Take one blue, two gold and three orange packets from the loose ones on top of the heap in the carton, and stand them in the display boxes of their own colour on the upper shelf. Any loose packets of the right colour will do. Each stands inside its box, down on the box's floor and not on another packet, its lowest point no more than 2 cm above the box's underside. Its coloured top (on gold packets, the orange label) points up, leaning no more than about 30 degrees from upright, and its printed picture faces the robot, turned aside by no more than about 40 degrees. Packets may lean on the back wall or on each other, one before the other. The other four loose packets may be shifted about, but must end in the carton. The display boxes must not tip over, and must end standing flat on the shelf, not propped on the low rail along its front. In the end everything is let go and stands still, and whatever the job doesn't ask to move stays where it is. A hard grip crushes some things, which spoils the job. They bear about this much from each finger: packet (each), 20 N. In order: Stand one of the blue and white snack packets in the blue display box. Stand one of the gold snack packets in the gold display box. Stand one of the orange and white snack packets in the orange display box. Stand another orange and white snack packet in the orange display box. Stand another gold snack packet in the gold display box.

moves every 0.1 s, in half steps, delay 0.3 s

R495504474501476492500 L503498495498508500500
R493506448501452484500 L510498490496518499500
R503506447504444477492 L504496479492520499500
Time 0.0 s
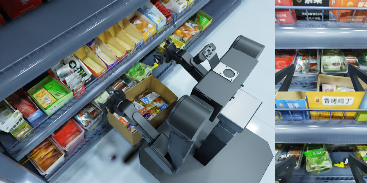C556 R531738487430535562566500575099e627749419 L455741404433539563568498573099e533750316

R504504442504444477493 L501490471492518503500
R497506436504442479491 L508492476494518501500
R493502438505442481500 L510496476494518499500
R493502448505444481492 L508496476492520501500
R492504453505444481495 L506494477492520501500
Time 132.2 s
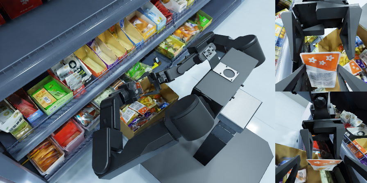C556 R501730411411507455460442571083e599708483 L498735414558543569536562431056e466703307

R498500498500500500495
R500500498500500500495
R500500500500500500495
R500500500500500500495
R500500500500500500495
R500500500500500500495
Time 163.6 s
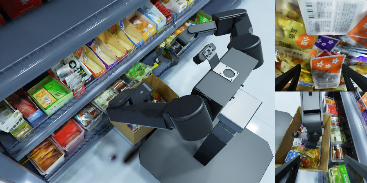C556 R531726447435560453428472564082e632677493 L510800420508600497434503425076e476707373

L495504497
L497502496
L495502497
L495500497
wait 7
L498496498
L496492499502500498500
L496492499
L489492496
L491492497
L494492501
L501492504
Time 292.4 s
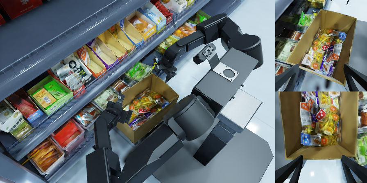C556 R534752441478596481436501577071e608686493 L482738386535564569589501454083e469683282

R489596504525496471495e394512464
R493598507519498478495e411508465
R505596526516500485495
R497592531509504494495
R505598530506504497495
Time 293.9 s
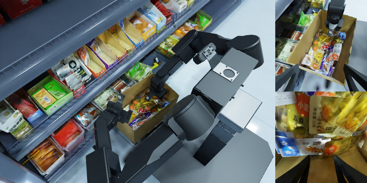C556 R533796440514599507433504574045e574702479 L482738386535564569589501454083e469683282

hold
hold
hold
hold
hold
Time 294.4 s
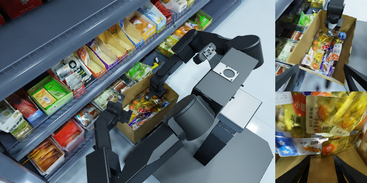C556 R533796440514599508433503574045e573702479 L482738386535564569589501454083e469683282

R500506500497500496500
R500512500495500495500
R499514504495500495500
R501516504495502495500
R501518506495502495500
R502518502495500493500
R504514501
R504510499
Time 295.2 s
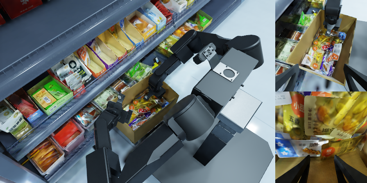C556 R532798441517598503433509574045e572702478 L482738386535564569589501454083e469683282

R508506497
R507504495
R507504493
R507504493
R505504495
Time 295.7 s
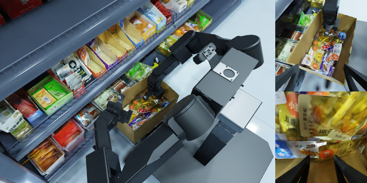C556 R532800442519598502433512574045e571702477 L482738386535564569589501454083e469683282

R504502497
R504502497
R504502497
hold
R504502497
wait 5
R500504500
R500510500
R500514500
R498516502
R497514505
R497514505
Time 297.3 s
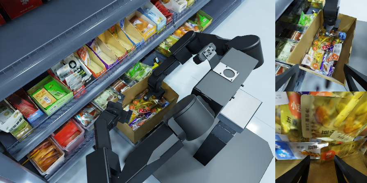C556 R532801441519598501433512573045e571703476 L482738386535564569589501454083e469683282

R497514505
R496516503
R496516503
R500500500
R500500500500500500500
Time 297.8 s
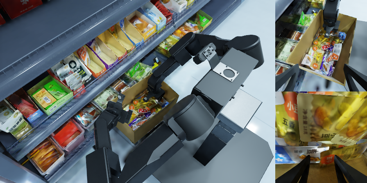C556 R533803441520598501433513573045e570704475 L482738386535564569589501454083e469683282

R500498498
hold
R502498500
R502498500
R506496497
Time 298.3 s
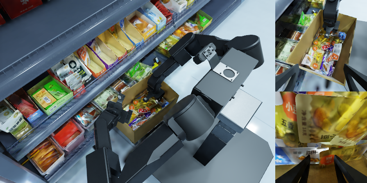C556 R532804441520598501433513574045e570704475 L482738386535564569589501454083e469683282

R507494495
R510494488
R512494486
R514494485
R516498485
R516498489
R518498489
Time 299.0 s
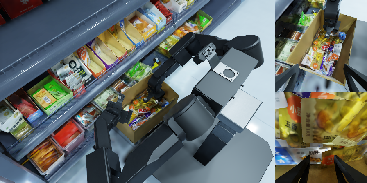C556 R533803439519598501434512574045e570704475 L482738386535564569589501454083e469683282

R517498491
R513500494
R509502496
R509502496
R500500500
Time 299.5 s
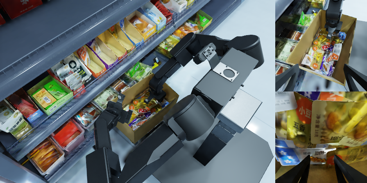C556 R534802437519598501434512574045e571705475 L482738386535564569589501454083e469683282

hold
hold
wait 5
R492492503504502509500
R487486506509502517500
R487486506509500519500
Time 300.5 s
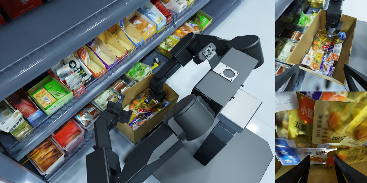C556 R534802437519598500433513573045e571705476 L482738386535564569589501454083e469683282

R486488500505500519500
R486492500505500517500
R490494500504500513500
R488496502504500513500
R487494504507500515500
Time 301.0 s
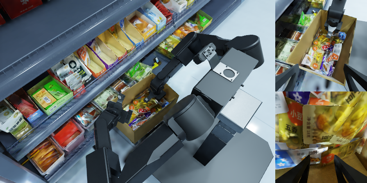C556 R531801439507599508433498575045e573705477 L482738386535564569589501454083e469683282

R492496503504500511500
hold
hold
R502498502
R503496504
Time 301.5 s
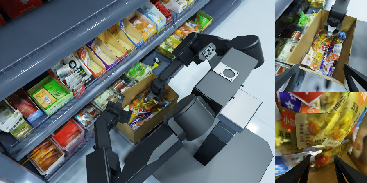C556 R527800439496599513434488574045e574705477 L482738386535564569589501454083e469683282

R503498504
hold
hold
hold
R498502500
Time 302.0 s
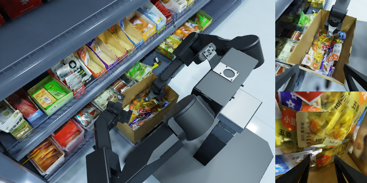C556 R528800439496599513434488574045e575705477 L482738386535564569589501454083e469683282

R498508500
R498512502
R498514502
R498516498
R499518504
R497520505
R494518501
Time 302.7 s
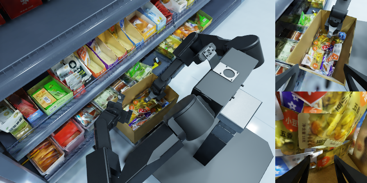C556 R528801439495599512434488574045e575706477 L482738386535564569589501454083e469683282

R493518497
R493518497
R496514499
R500500500
hold
